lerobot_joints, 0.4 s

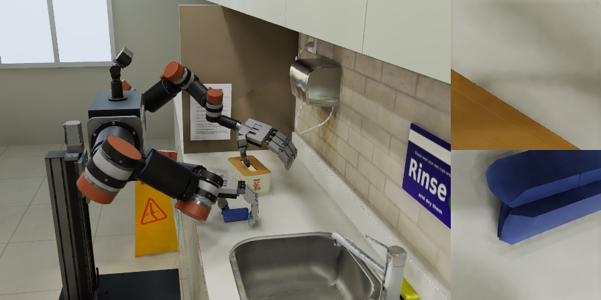R joints -36 95 150 108 152 136 103, 423 -232 19, 5 -1 -100, -70 71 -4, 73, tips -99 -55 142, -122 -144 145, -92 -158 142, -66 -176 139. L joints -40 109 -154 67 -50 -30 106, 578 33 117, 18 35 -92, 97 -21 11, 144, tips -104 36 147, -158 206 126, -126 220 127, -95 235 127. Camera 173 -1768 840, 13 93 -34, 99 -14 0
{"right_j1.pos": -35.7, "right_j2.pos": 94.7, "right_j3.pos": 149.9, "right_j4.pos": 107.7, "right_j5.pos": 152.3, "right_j6.pos": 136.3, "right_j7.pos": 103.4, "right_grip.pos": 51, "right_thumb_x.pos": -99.3, "right_thumb_y.pos": -54.6, "right_thumb_z.pos": 142.2, "right_index_x.pos": -121.8, "right_index_y.pos": -144.0, "right_index_z.pos": 144.8, "right_middle_x.pos": -92.5, "right_middle_y.pos": -157.6, "right_middle_z.pos": 141.5, "right_ring_x.pos": -66.5, "right_ring_y.pos": -176.1, "right_ring_z.pos": 139.0, "left_j1.pos": -40.1, "left_j2.pos": 108.8, "left_j3.pos": -153.6, "left_j4.pos": 66.6, "left_j5.pos": -49.7, "left_j6.pos": -30.2, "left_j7.pos": 105.7, "left_grip.pos": 99, "left_thumb_x.pos": -104.1, "left_thumb_y.pos": 36.0, "left_thumb_z.pos": 147.0, "left_index_x.pos": -157.7, "left_index_y.pos": 205.8, "left_index_z.pos": 126.1, "left_middle_x.pos": -125.7, "left_middle_y.pos": 219.8, "left_middle_z.pos": 127.5, "left_ring_x.pos": -94.9, "left_ring_y.pos": 235.1, "left_ring_z.pos": 126.5}

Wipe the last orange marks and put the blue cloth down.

{"right_j1.pos": -32.1, "right_j2.pos": 93.9, "right_j3.pos": 153.8, "right_j4.pos": 108.5, "right_j5.pos": 154.4, "right_j6.pos": 133.9, "right_j7.pos": 101.1, "right_grip.pos": 53, "right_thumb_x.pos": -99.3, "right_thumb_y.pos": -54.6, "right_thumb_z.pos": 142.2, "right_index_x.pos": -121.7, "right_index_y.pos": -143.8, "right_index_z.pos": 144.8, "right_middle_x.pos": -92.3, "right_middle_y.pos": -157.4, "right_middle_z.pos": 141.5, "right_ring_x.pos": -66.4, "right_ring_y.pos": -175.9, "right_ring_z.pos": 139.0, "left_j1.pos": -40.1, "left_j2.pos": 108.8, "left_j3.pos": -153.6, "left_j4.pos": 66.6, "left_j5.pos": -49.7, "left_j6.pos": -30.2, "left_j7.pos": 105.7, "left_grip.pos": 100, "left_thumb_x.pos": -103.7, "left_thumb_y.pos": 36.6, "left_thumb_z.pos": 146.9, "left_index_x.pos": -158.2, "left_index_y.pos": 206.5, "left_index_z.pos": 125.6, "left_middle_x.pos": -125.7, "left_middle_y.pos": 219.7, "left_middle_z.pos": 127.5, "left_ring_x.pos": -95.2, "left_ring_y.pos": 235.6, "left_ring_z.pos": 126.2}
